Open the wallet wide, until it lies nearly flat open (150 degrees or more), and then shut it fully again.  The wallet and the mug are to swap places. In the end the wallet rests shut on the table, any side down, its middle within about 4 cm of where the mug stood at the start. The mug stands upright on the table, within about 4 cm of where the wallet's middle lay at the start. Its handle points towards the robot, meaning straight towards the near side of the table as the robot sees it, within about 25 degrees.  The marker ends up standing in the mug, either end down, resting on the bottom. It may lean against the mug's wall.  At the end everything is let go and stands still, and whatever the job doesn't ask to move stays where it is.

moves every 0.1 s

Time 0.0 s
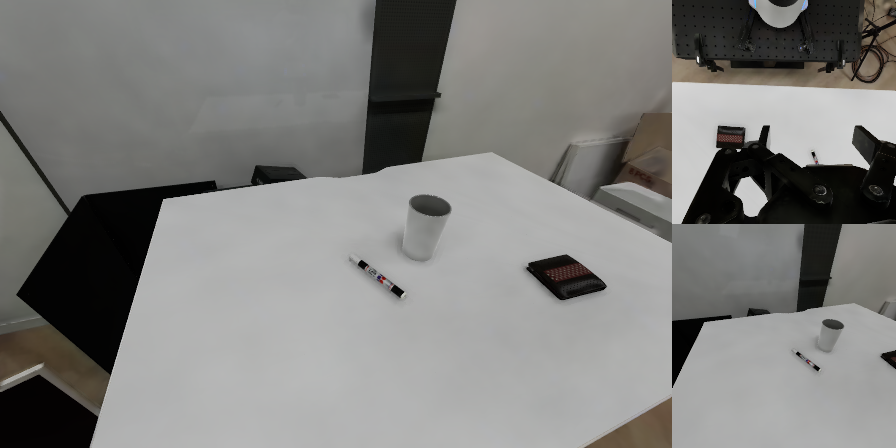C538 R588493290496598480407489464088e628429191

R494508510501496500500
R488516519502492500500
R482524529503487500492
R479530533503484500492
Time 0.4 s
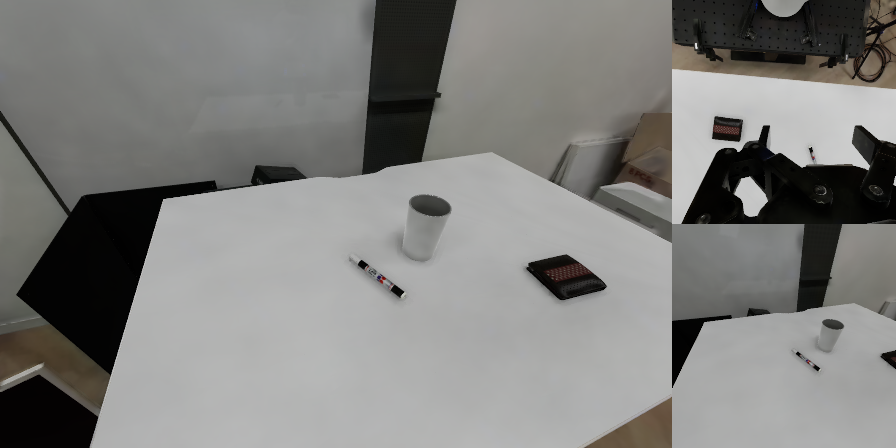C538 R585496295496598482410489458084e627428194

R479532535502483500493
R480532535503483499495
R480530536503483499495
R480528536504483499495
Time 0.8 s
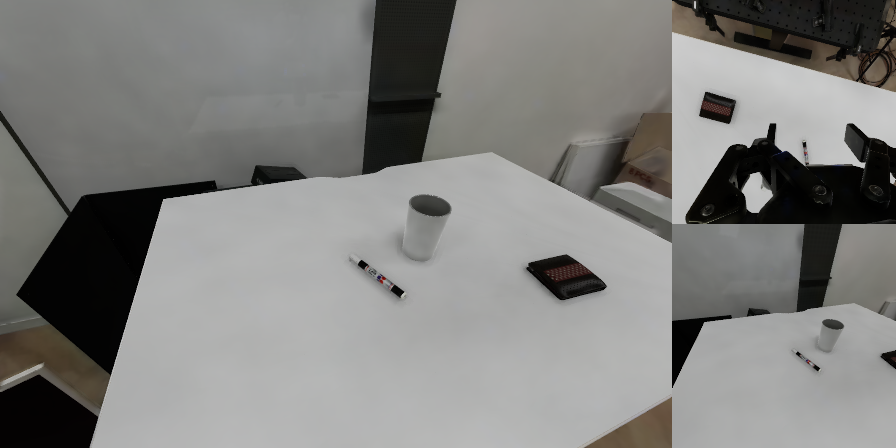C538 R579505304498599484416489446076e624425203

R480526537504482499494
R480525538504482499494
R479524539504482499494
R479525540504482499494
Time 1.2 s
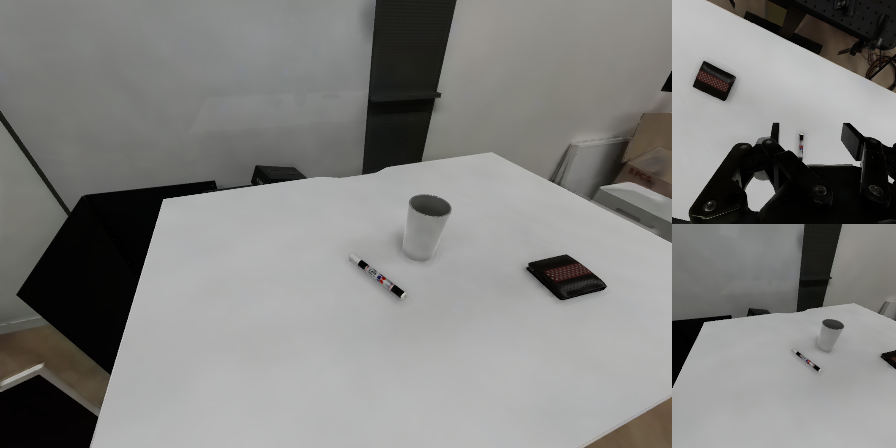C538 R572515314500599488428491432070e619423214

R479526540504482499494
R479526540504483499495
R479527540504483499495
R479528540504483499495
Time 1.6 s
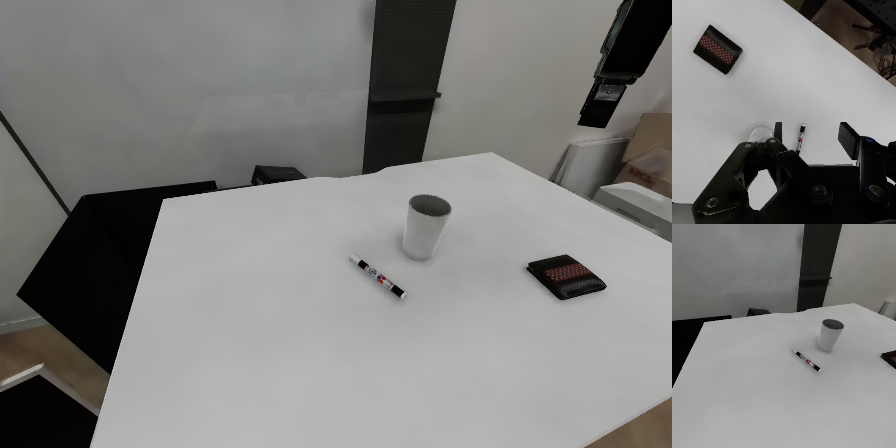C538 R566524324501600492439494421062e614423225

R479528539504482499494
R479529539504482499494
R480530538504482499494
R480531538504483499495
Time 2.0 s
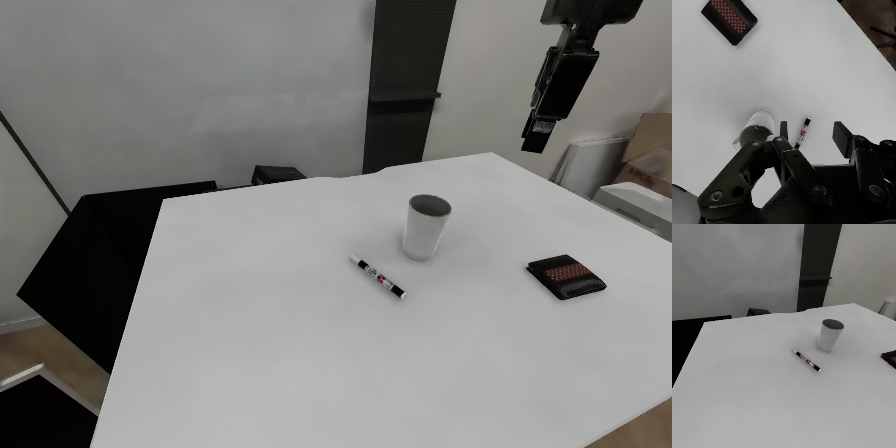C538 R561534334501600496453497412053e608425235

R480532537504483499494
R480533536504482499494
R480534535504482499494
R481536533504482499494
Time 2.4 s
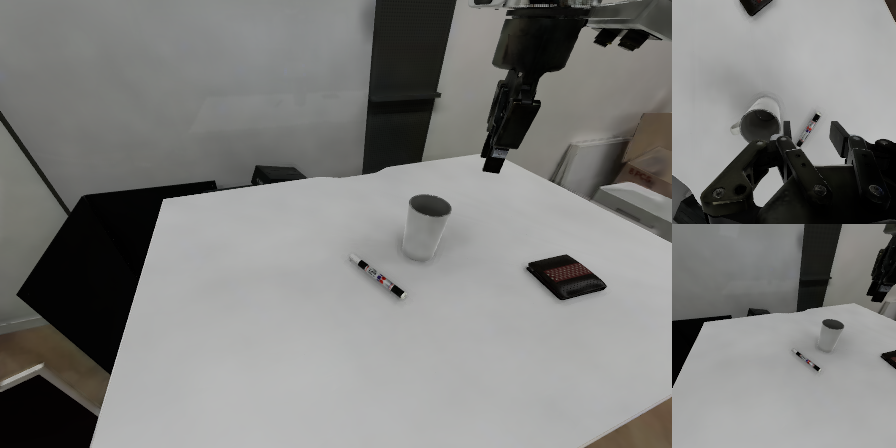C538 R555545343501600499468500405047e602429245

R482537532504483499495
R483536529504484499495
R487526523504487499500
R490522520503489499500
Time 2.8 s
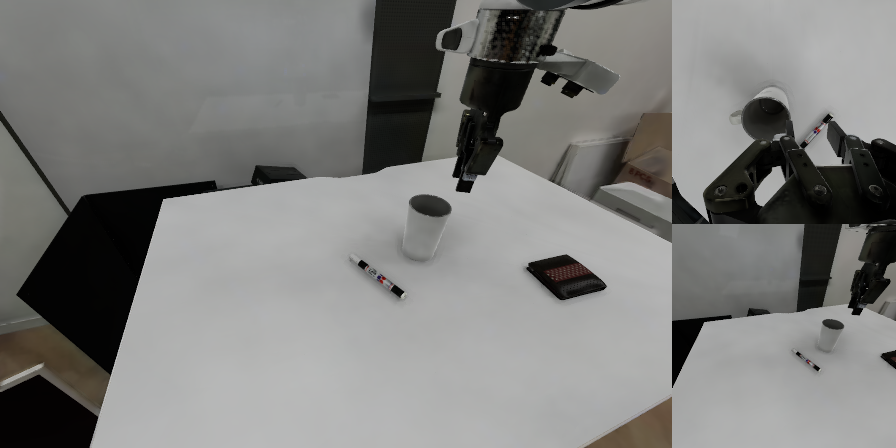C538 R551557349501600502481503402042e597433254

R492517517503490500500
R493515515503491500500
R494514513503492500500
R494512512502493500500
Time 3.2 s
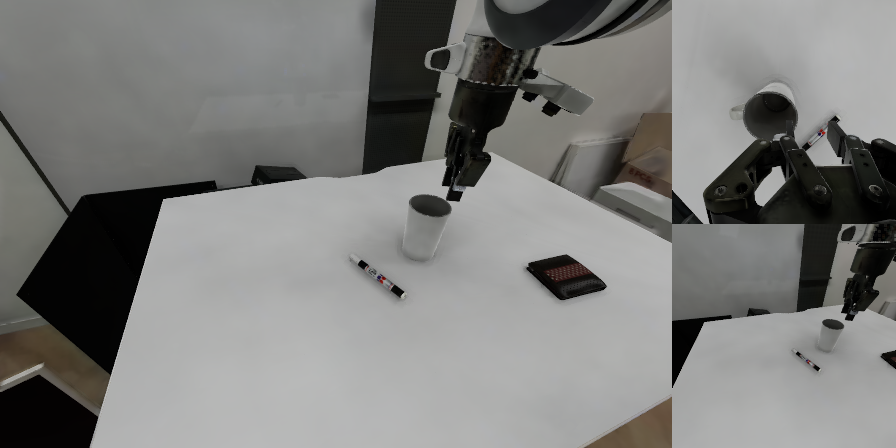C538 R550561351500600504487504401042e595435257

R495510511502494499500
R496508511502494499500
R496507511502495500500
R496507510502495500500
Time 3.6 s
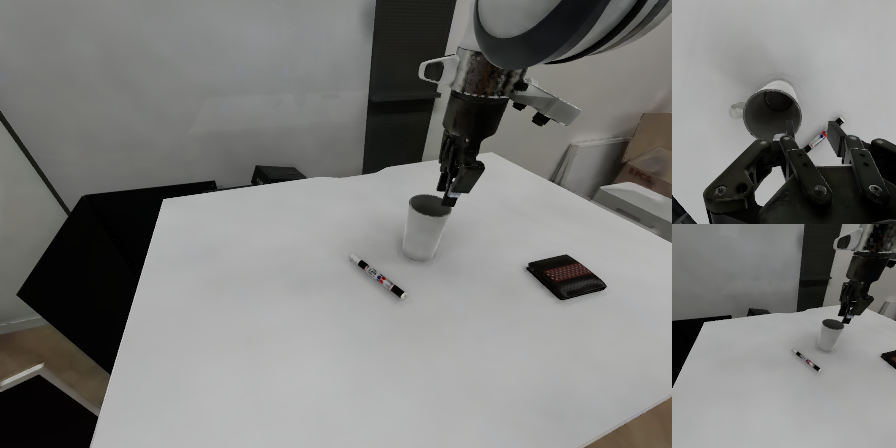C538 R549565353500600505491505401042e594437259

R496506510502495500500
R497504509501496500500
R498501508501497500500
R498499508501497500500
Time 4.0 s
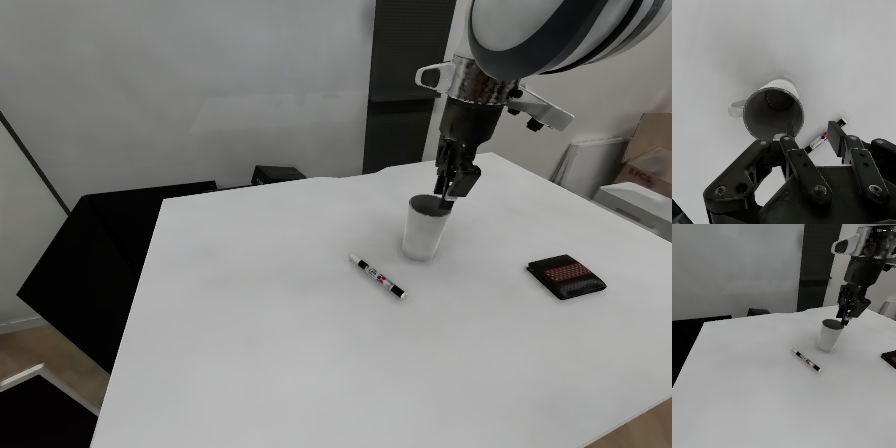C538 R548567353500600506493506400042e593438261

R499498507
R499498507
R499498506
R500499505
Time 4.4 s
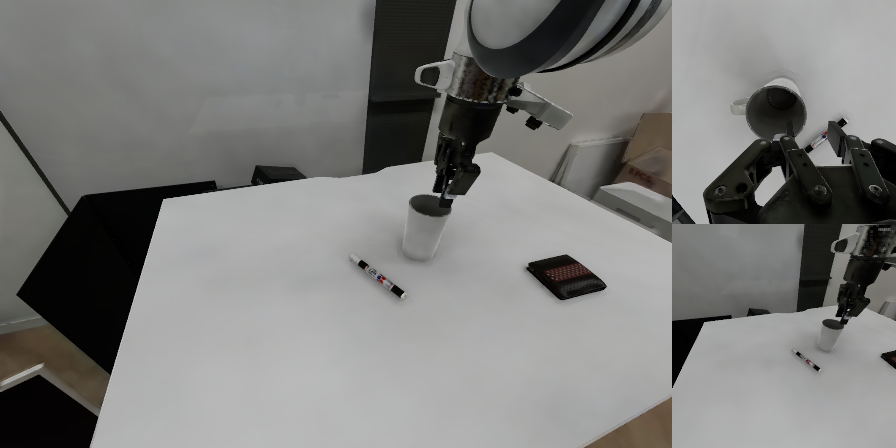C538 R548566354500600506494506400042e593438261

R500500504
R500501502
hold
hold
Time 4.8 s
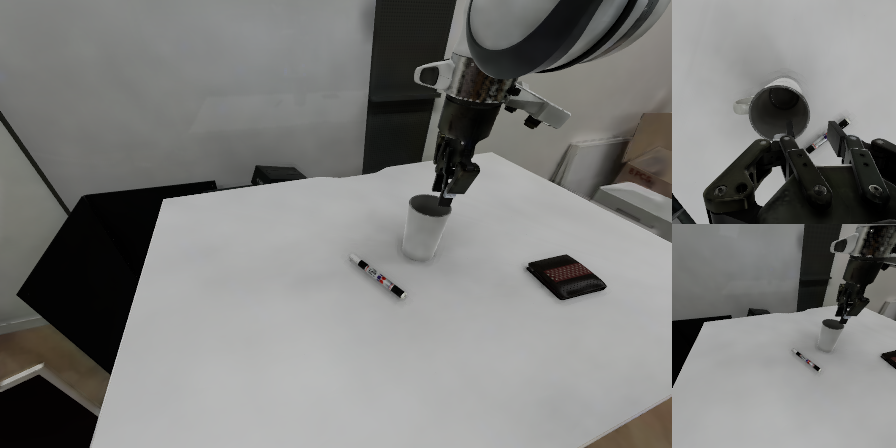C538 R548567355500600506495506400042e593439262

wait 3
R500509500
R499519501
R499529500
R499536500
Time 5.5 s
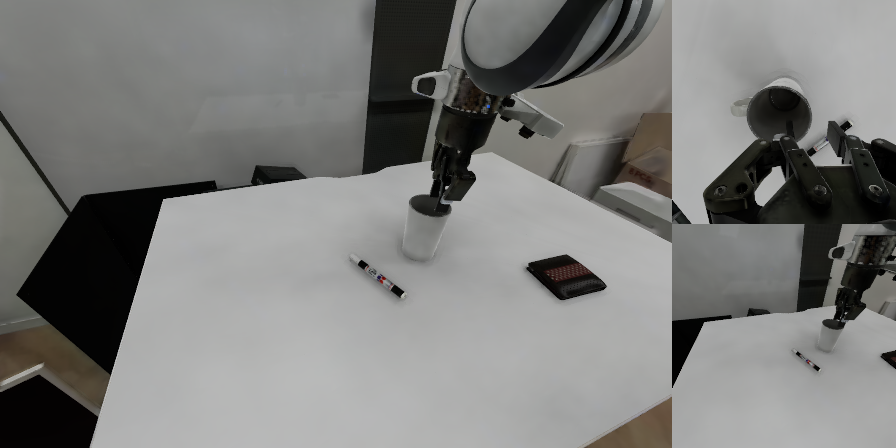C538 R548571355500600507496507400042e592440264

R500536500
R500533500
R500525500
R499519501
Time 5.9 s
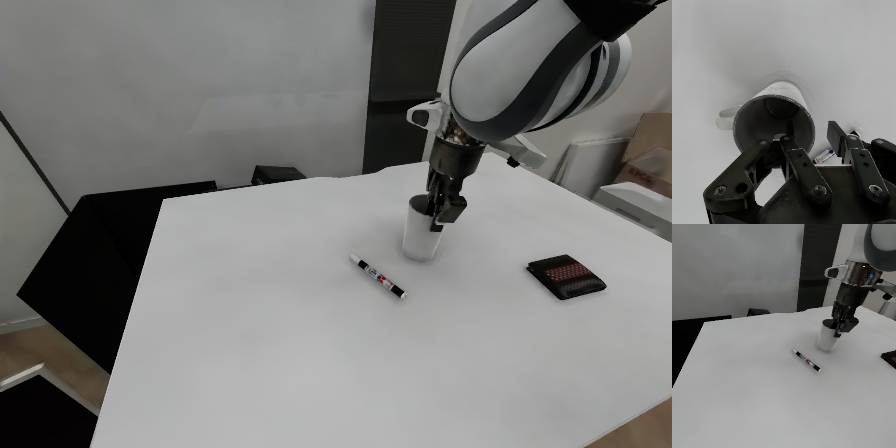C538 R548582355500600506496506400042e590445268

R499512501
R499507501
R500501501500501500460
R500497500500501500460
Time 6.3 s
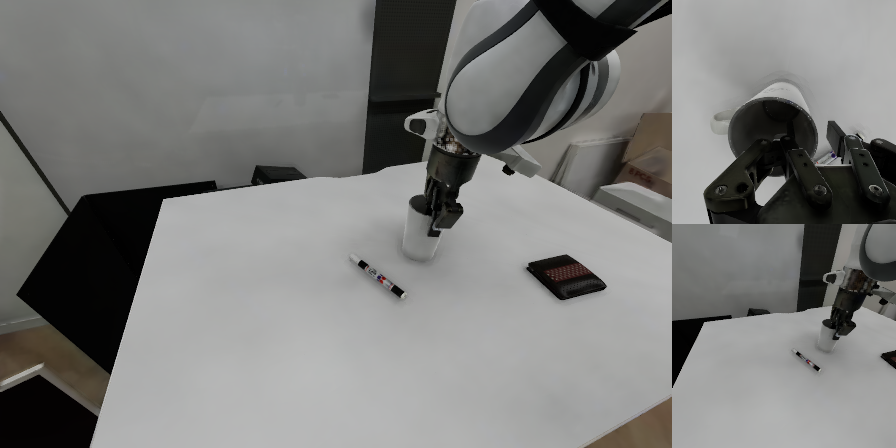C538 R547584355500600506496506400033e589446269

R500495500500501500460
R501495499500501500476
R501495499500501500492
R501494499500501499494
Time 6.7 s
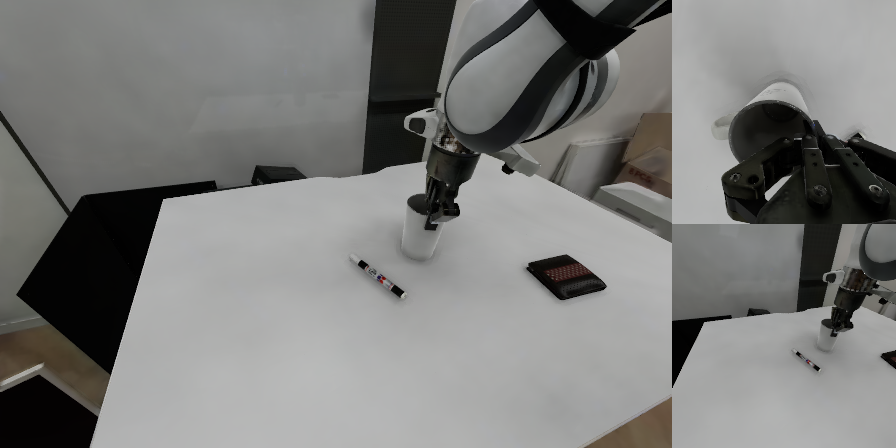C538 R547584356500600507496507400006e589446269

R501486499500501499494
R501479499500501500494
R501470498
R502462498
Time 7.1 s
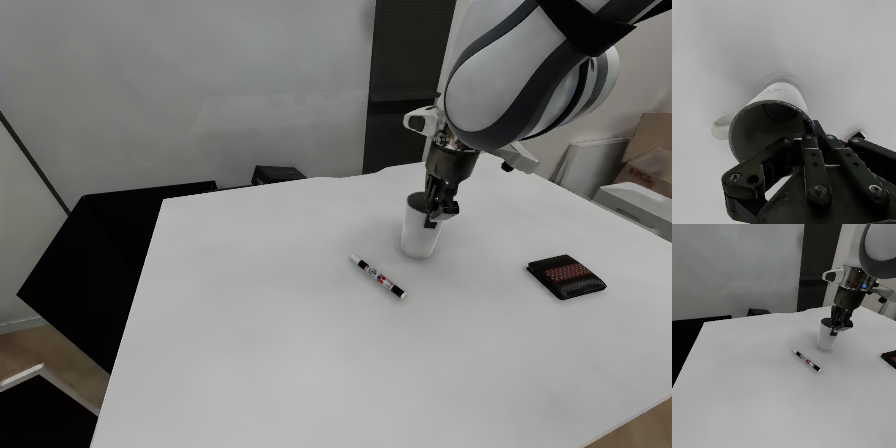C538 R547582357500600507496507400006e589446269

R502464496
R503469495
R503477494
R503483493
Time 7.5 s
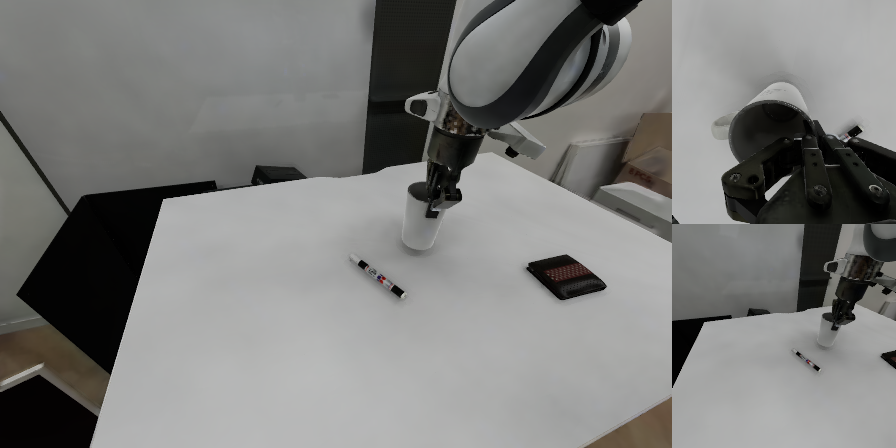C538 R547578357500600507496507400006e590444267

R504486493
R503487493
R503489494
R502493494
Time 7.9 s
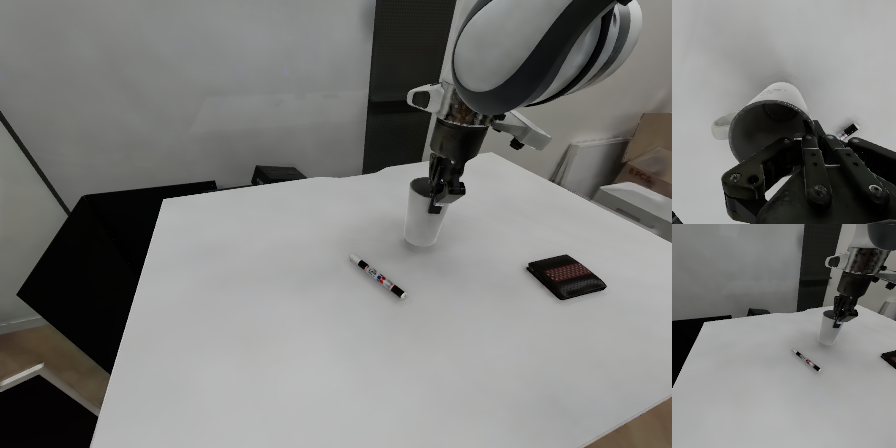C538 R547574357500600507496507400006e591442266

R502498495
R501501496
R500503499
R499503501
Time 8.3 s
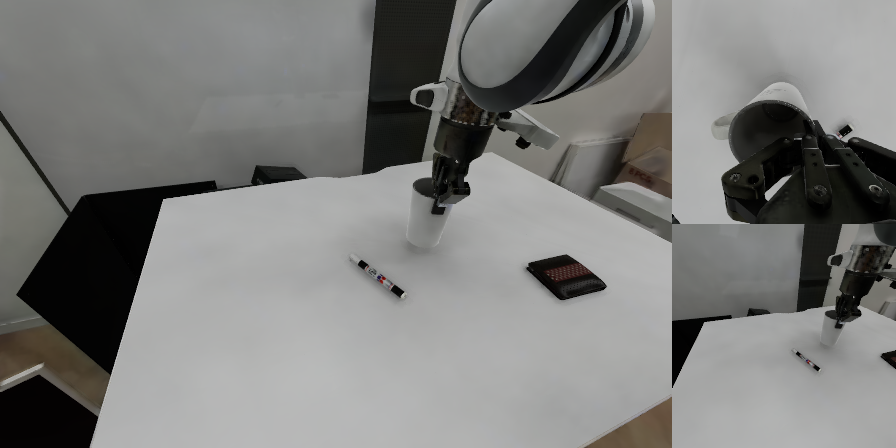C538 R548574355500600506496506400006e592441265

R498502502
R498501503
R498501503
R498501503
R498501503
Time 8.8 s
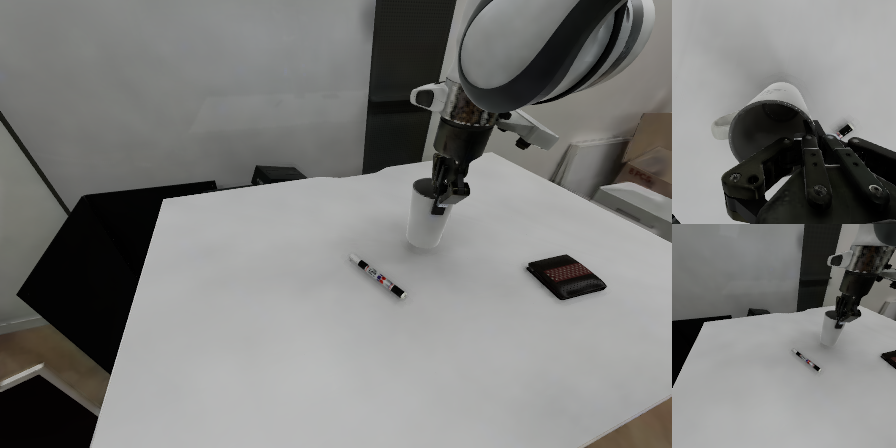C538 R548574355500600506495506400006e592441265

R499501503
R499501503
R499502502
R499502502
R511502507500507500494
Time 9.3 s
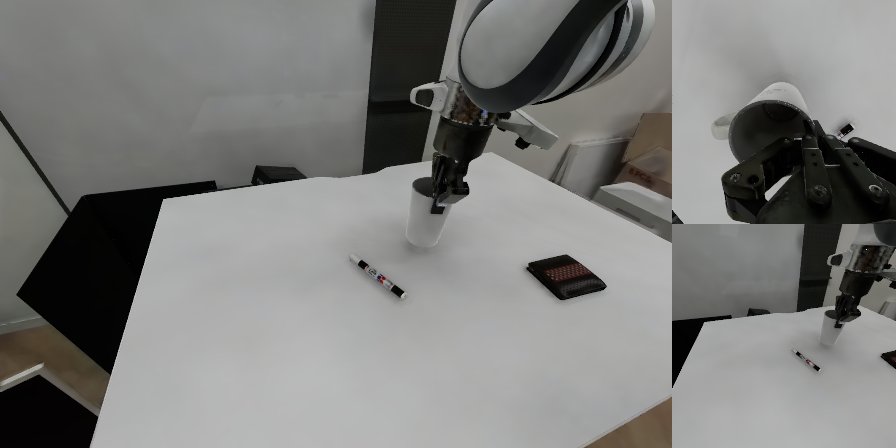C538 R548574355500600507495507400006e592441265

R523502511500514499494
R536502517500520499494
R544502520500523499494
R547502520499525500494
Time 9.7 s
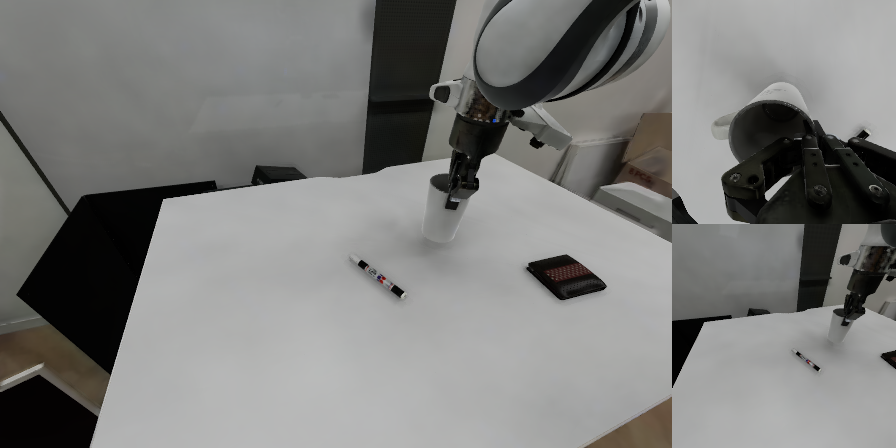C538 R558573360502600507475508403006e593441265

R546502519499525500494
R544503518499526501494
R542503518498526501494
R541503519498526501494
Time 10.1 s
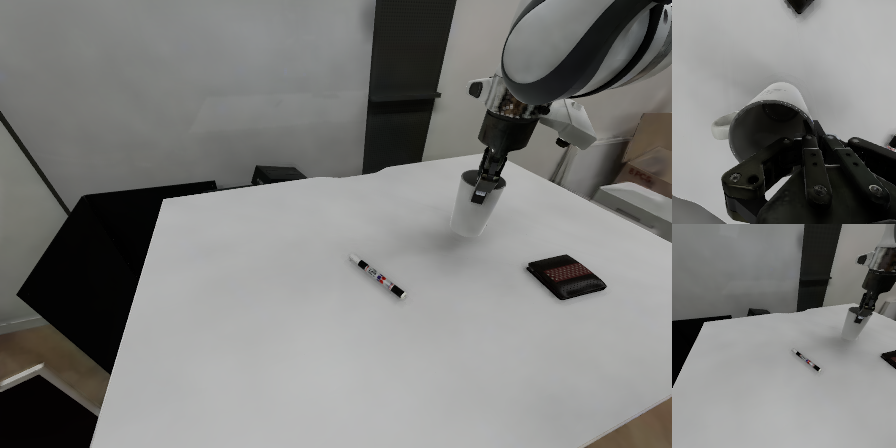C538 R571573364504600507454508412006e596441267

R540502520498526501494
R540502522498526501494
R540502522498527501495
R541502522498527501494
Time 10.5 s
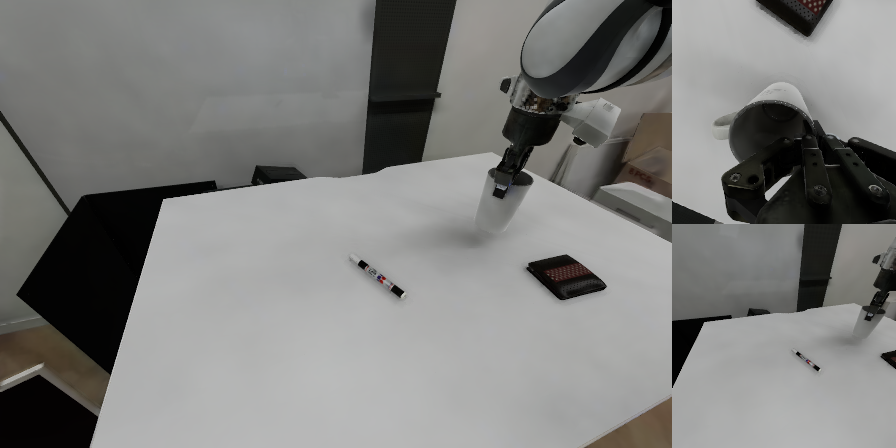C538 R585573370505600507432508427006e598442269

R541503522498526501494
R541503523498526501494
R541503523498526501494
R541503524498526501494
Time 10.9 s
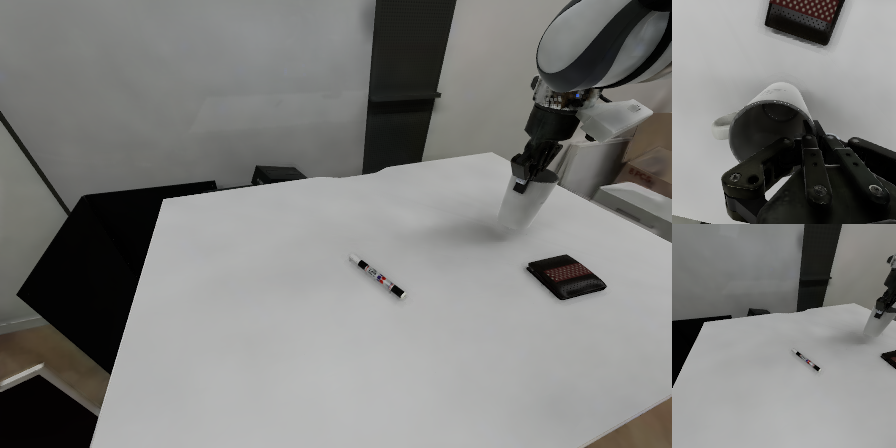C538 R600573376506600505413508452006e601445273

R540503524498526501494
R540502524498526501494
R541502524498526501494
R538507523498525501494
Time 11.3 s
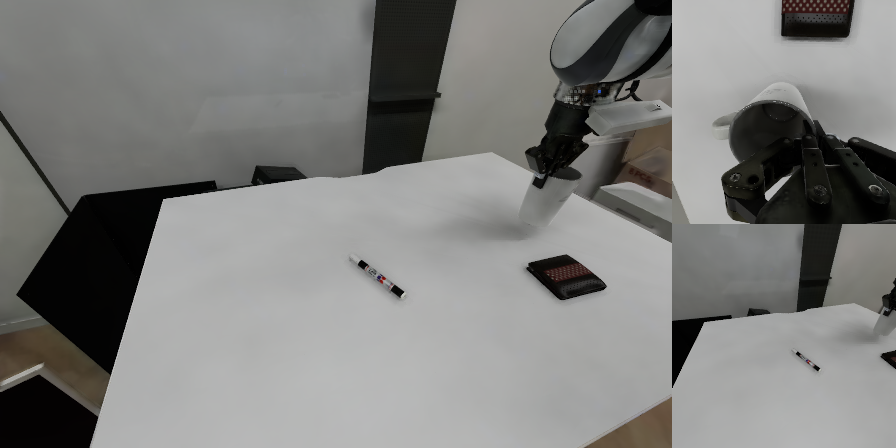C538 R612573381507600504404508474006e602448276

R533511521498523501494
R524513518498518501494
R514517514498514501494
R506519511498511501494
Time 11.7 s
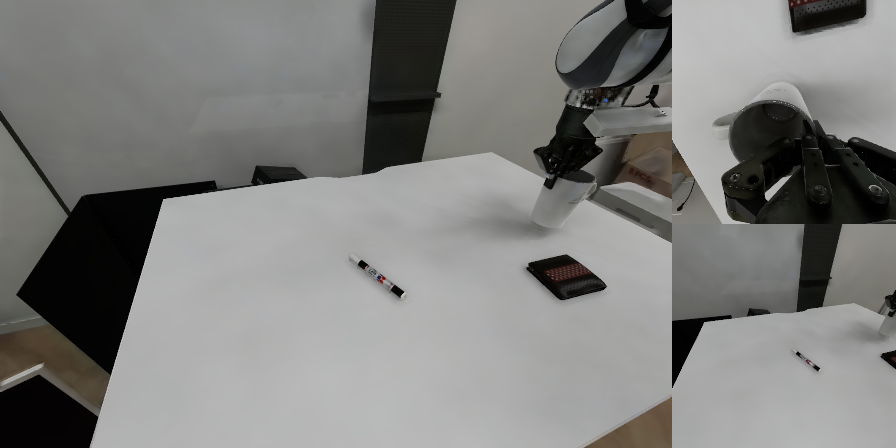C538 R622577385507600502400507496006e604453281

R502519508498509501494
R501517507498508500494
R501514506498505500494
R501511506499503500494
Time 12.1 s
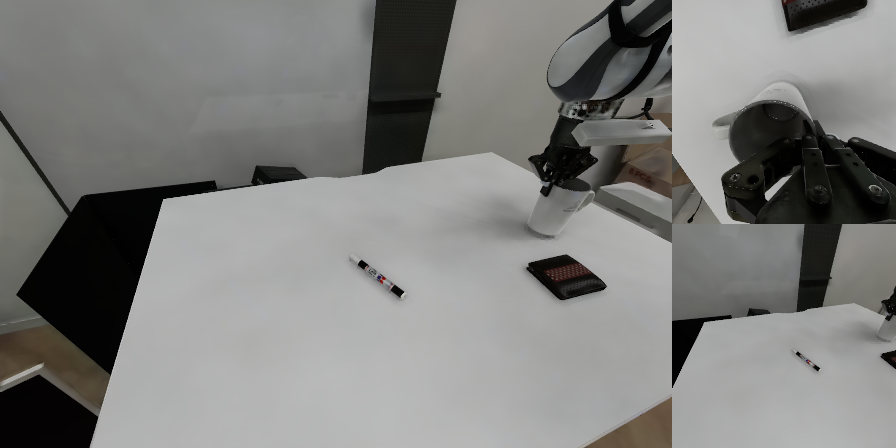C538 R623582386507600500400507503006e604456284

R500510506
R500509506
R500508506
R500507507
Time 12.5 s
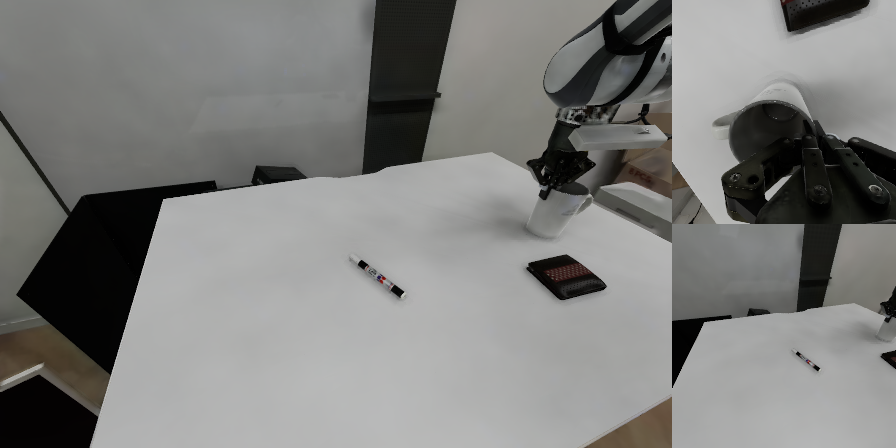C538 R623584385507600500400507503006e604457285

R500505507
R499505507
R500505506500500501534
R500505506500500501534
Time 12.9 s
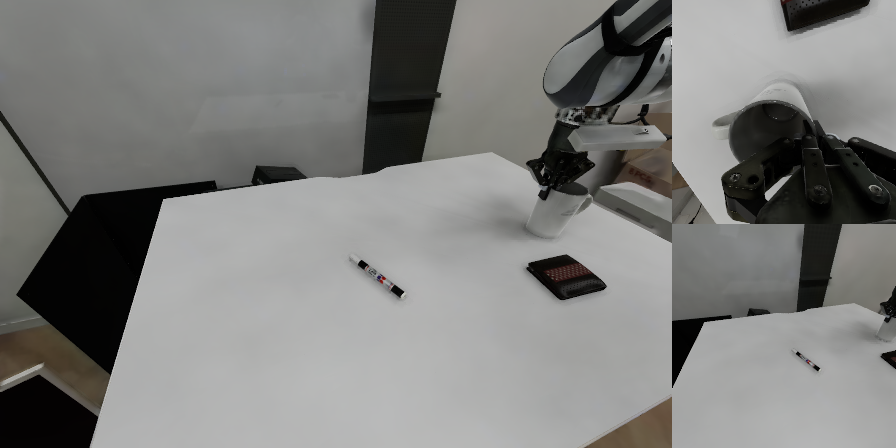C538 R623584386507600500400507503006e604457285

R500504506500500501534
R499505505499500501521
R499507503499500500508
R500507501
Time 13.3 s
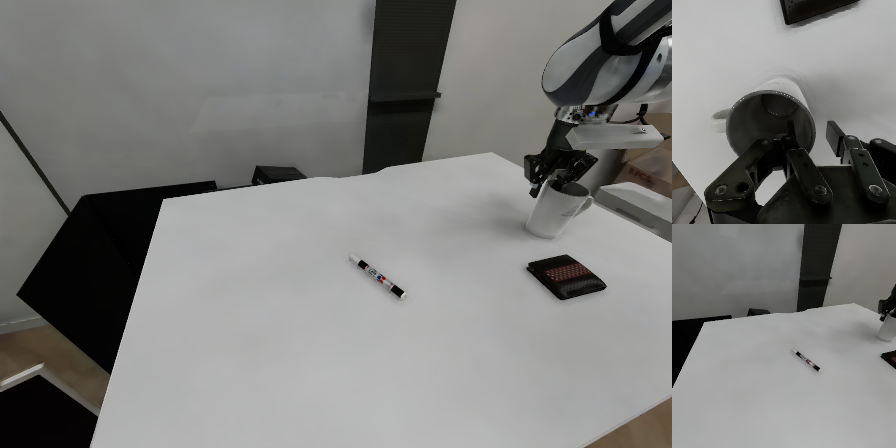C538 R623584387507600501400507505040e604458286

R500505499
R499502498
R499498498
R498497498
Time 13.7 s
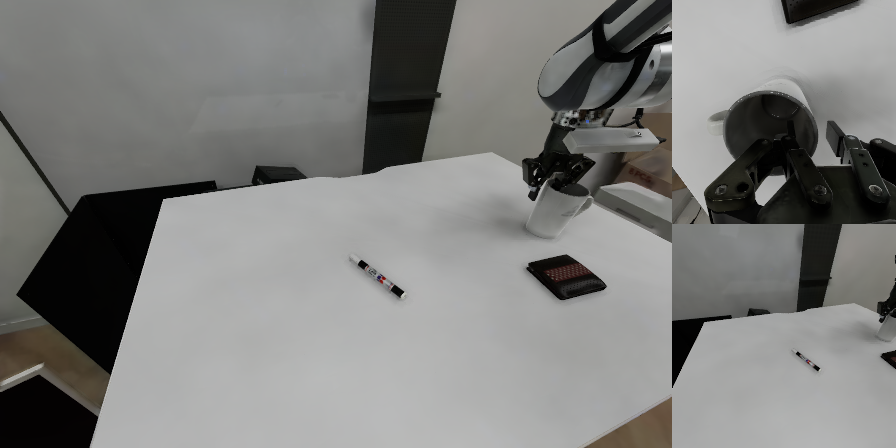C538 R623586388507600500400507504040e603460286

R499497498
R499498498
R500498498
R500499498
R500499498
R500499498
R500499498
R500484498
R500470498
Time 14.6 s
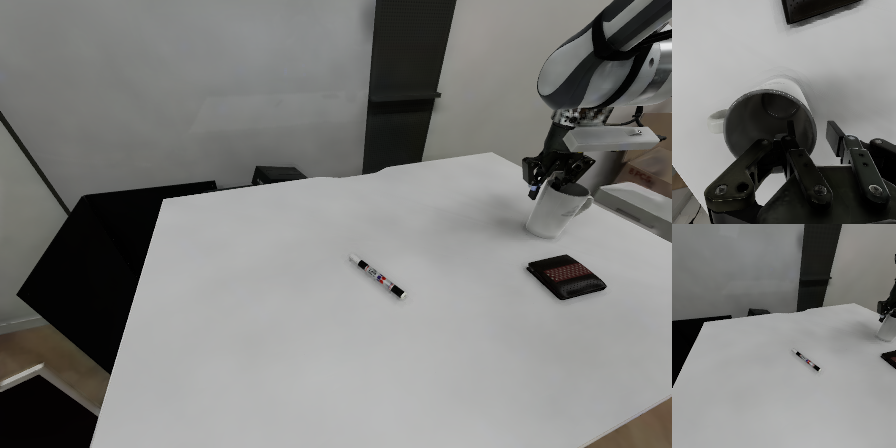C538 R623585388507600500400507504040e602459286

R498451491501498495500
R495437484501496490500
R490452469501494485500
R485473454501495483500
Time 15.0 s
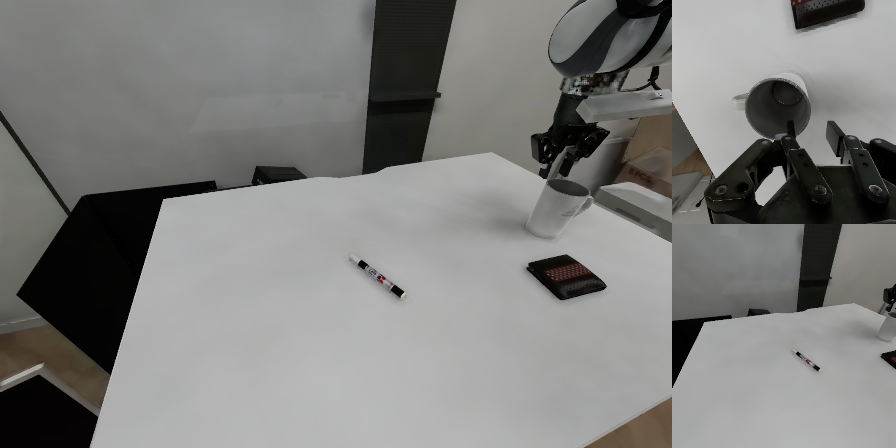C538 R621570386516599501401516499040e600452279

R483493443502496482500
R489503455502497487500
R490507456503496487505
R492506458504496487505
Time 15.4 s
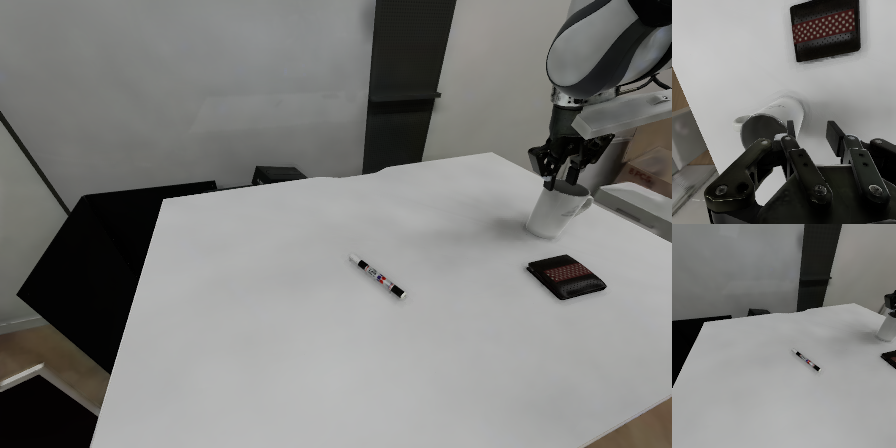C538 R617570373530595501405530494042e593445271

R491506455505495485505
R489503464505496489500
R486507462505495489500
R486509462505495488500
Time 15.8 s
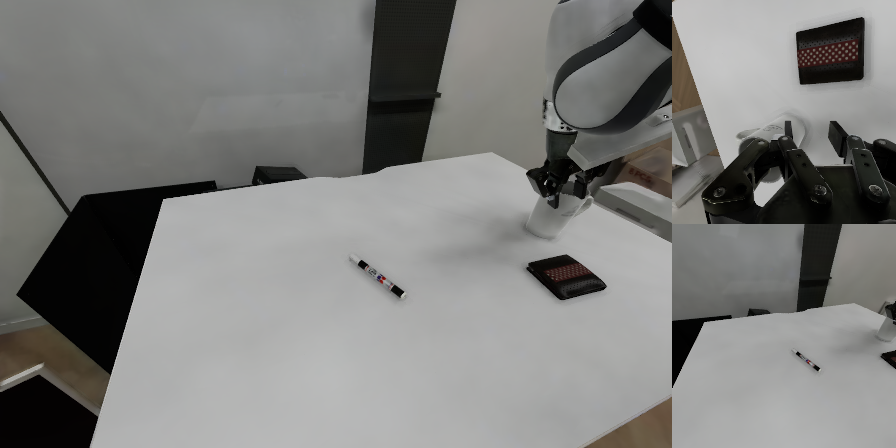C538 R614573362543590504410543490045e588443265

R486513459505494486500
R487510468504495491500
R487516470504494491500
R490521473505494489500
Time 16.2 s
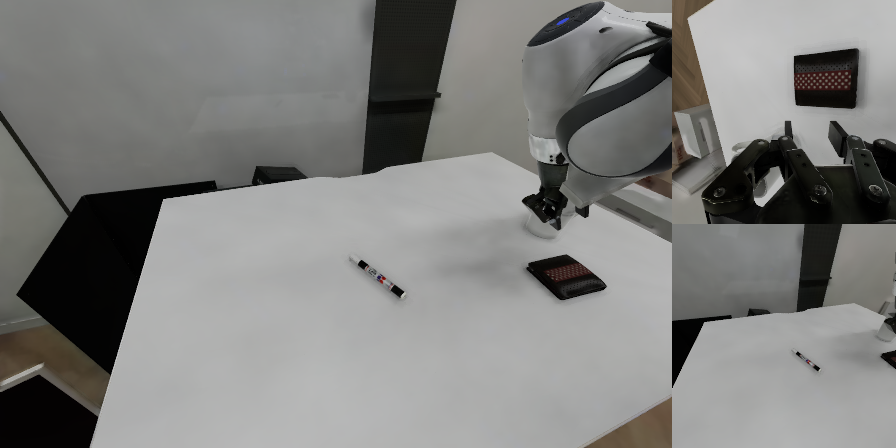C538 R611577353553585507416553487045e583442261

R491526473505493487500
R492525479505494489500
R493527486505494490505
R497526494505495491505
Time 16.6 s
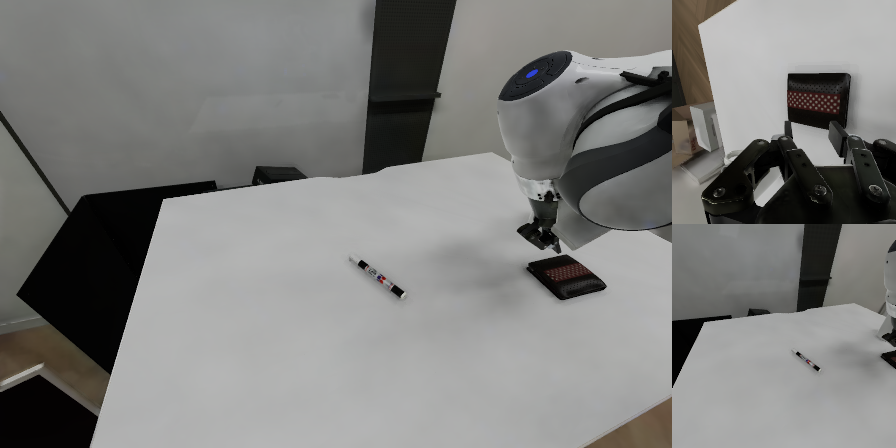C538 R608583344562578510424563484047e575445258

R499525497505495492505
R500523499504495493500
R499520500504496495500
R498517502504496496500
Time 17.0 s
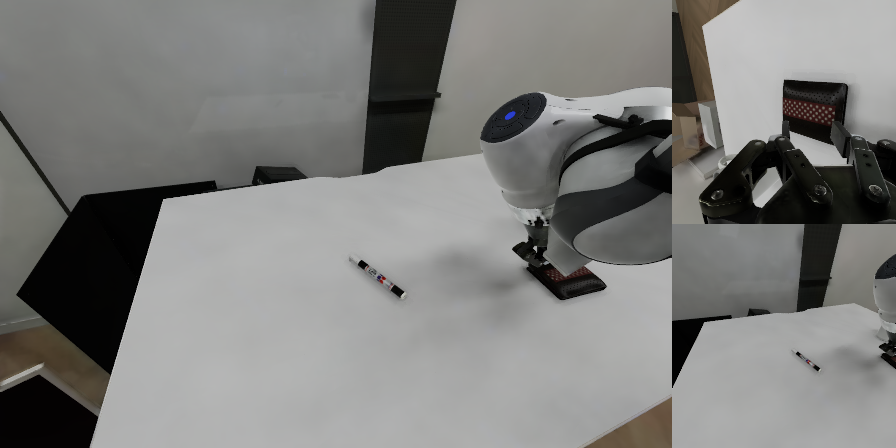C538 R608589341566574512428567483050e570450259

R496514503504496496500
R496513503504496496500
R495513503504496496500
R494514504504496496500
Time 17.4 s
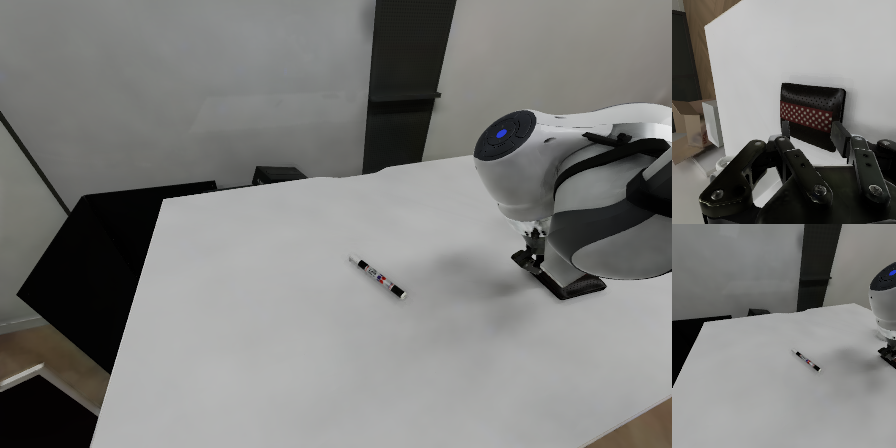C538 R608591340569571513431570482050e567452259

R495512505504496497500
R495510506504496498500
R495508507504497499500
R495507507504497500500
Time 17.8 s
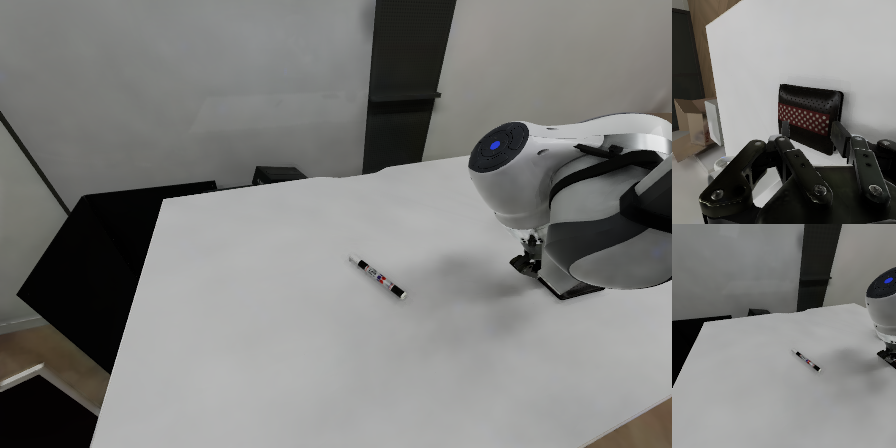C538 R608593339570570514432571482050e565454259

R495506507504497500500
R496506507504497500500
R497506505503498499500
R498505503
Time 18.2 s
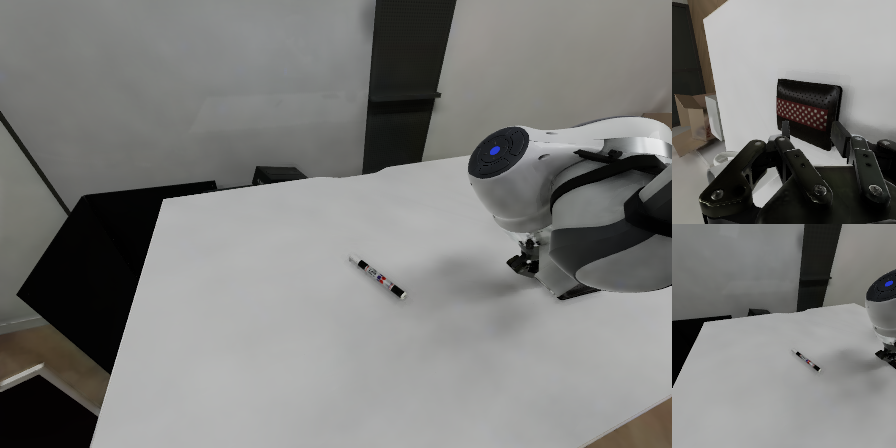C538 R607594341570570517432572483050e565455259

R498503502
R499501502
hold
hold
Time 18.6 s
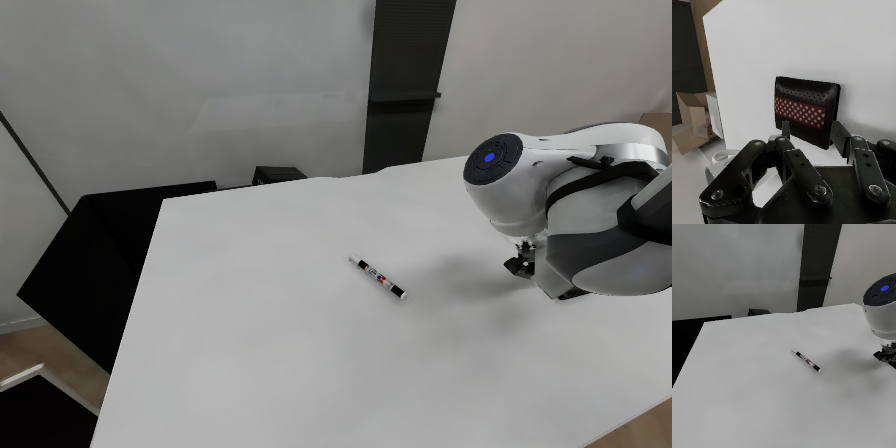C538 R607595341570569518433572483050e564456259

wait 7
R501505499
R501511499
R501511499
R502515500
R503518500
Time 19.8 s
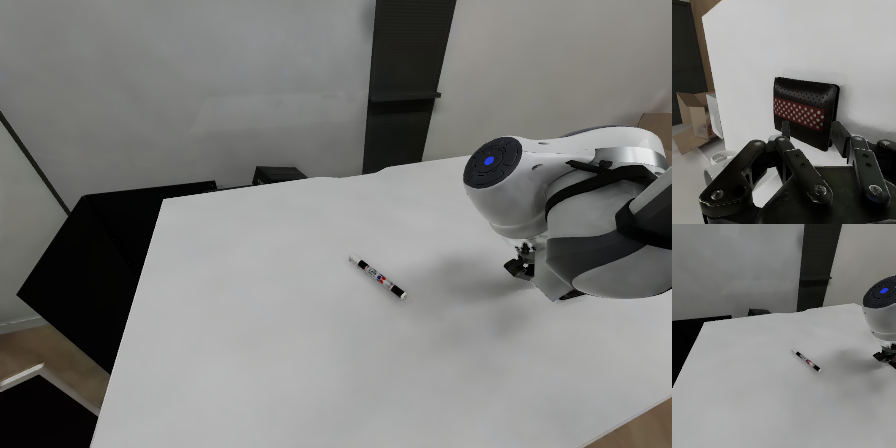C538 R607596341570569518433572483050e563457260

R503518501
R503518502
R502517503
R501514503
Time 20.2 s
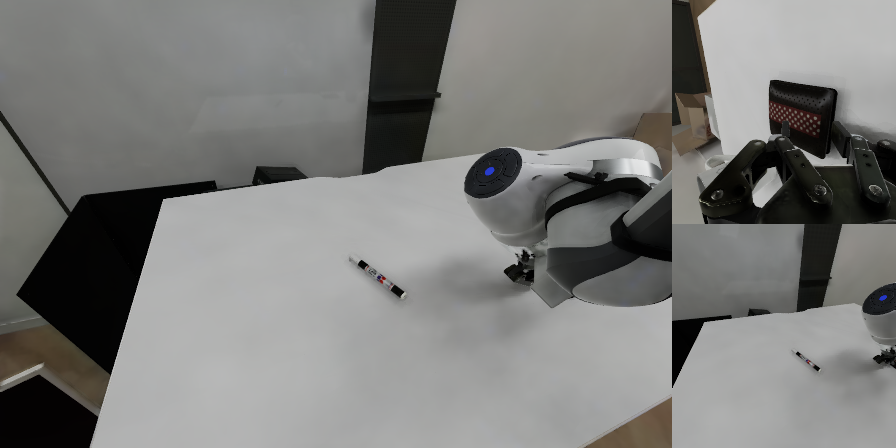C538 R608599341570569518433572483050e562459261

R501513503
R501512503
R501511503
R501511503
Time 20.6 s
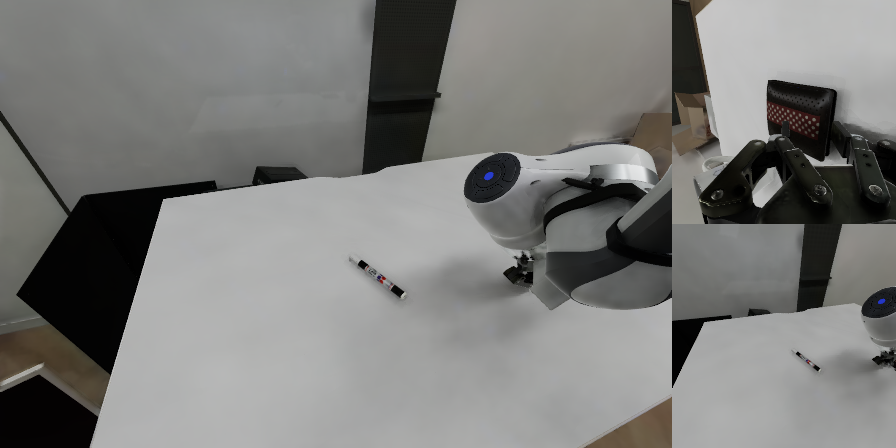C538 R609600341570569518433573483050e562460262

R500510502
R500509502
R499508502
R499507502
R499507501
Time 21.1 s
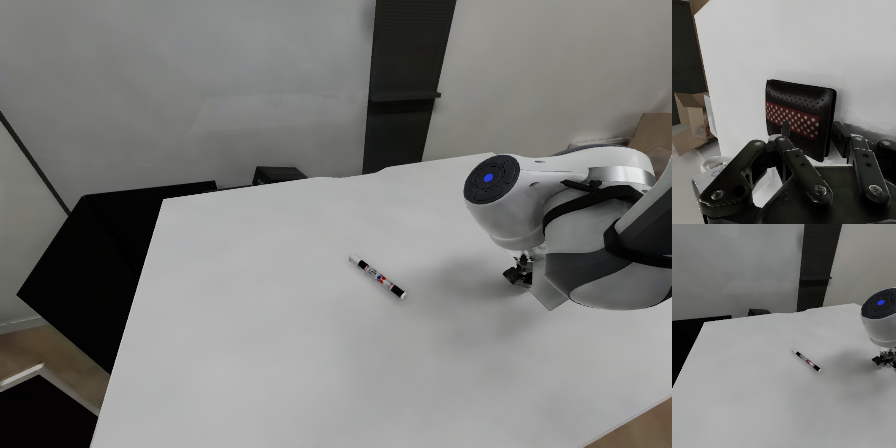C538 R609601341570569518433572483050e561461262

R500507501
R500505501
R500503501
hold
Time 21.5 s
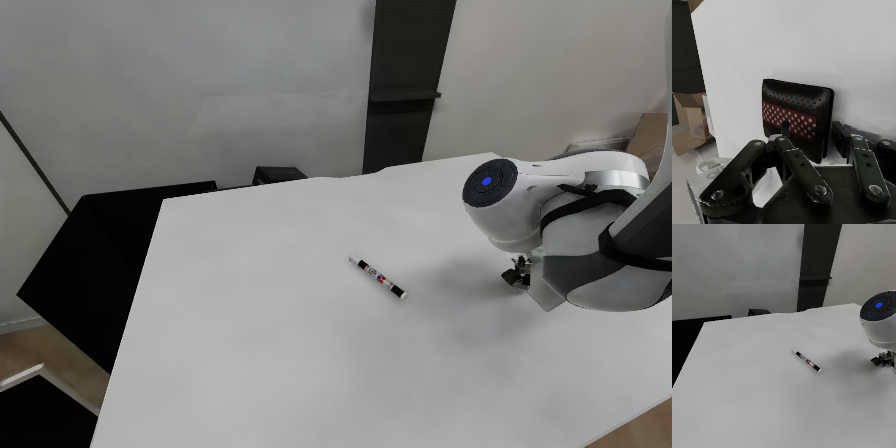C538 R609603342570569518433572483050e561462263

hold
hold
hold
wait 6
R502499499
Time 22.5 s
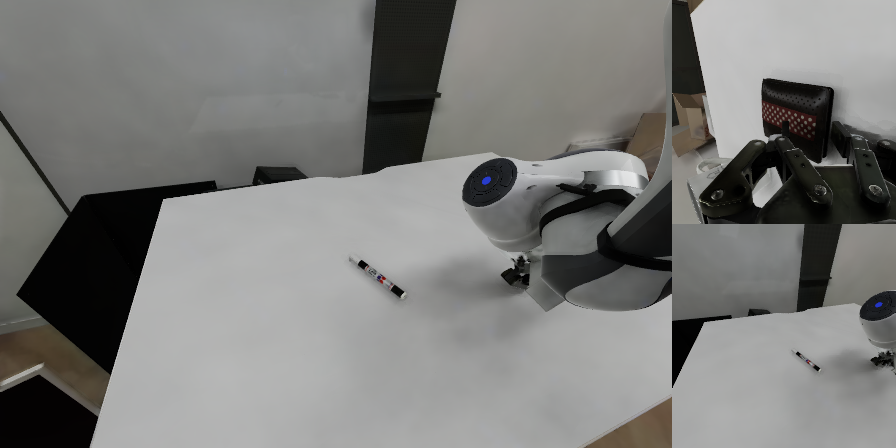C538 R609603342570569518433572483050e561462263

R504498499500500498500
R506498500
R508498501500500496500
R510498501501500495500
R511499502501500494500
R512498502501500493500
R513497503502500492500
R513495503502500492500
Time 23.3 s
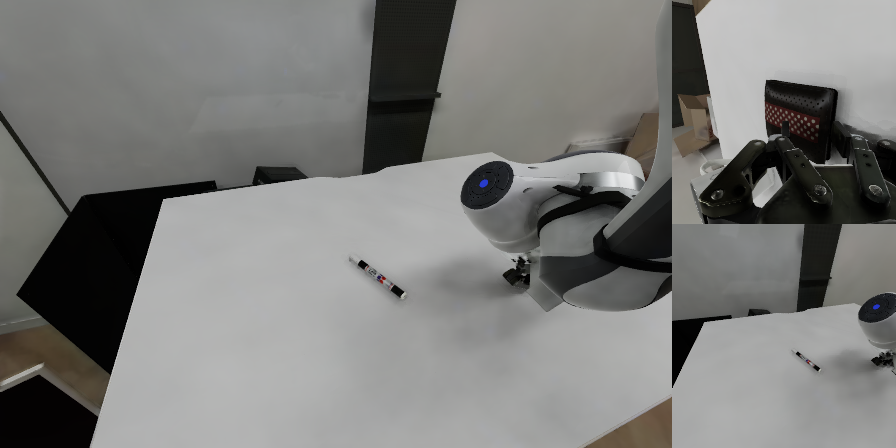C538 R611603342572567518435574484050e561463263

R514493503502499491500
R515490503502499490500
R516487504503499489500
R514484505503499489500
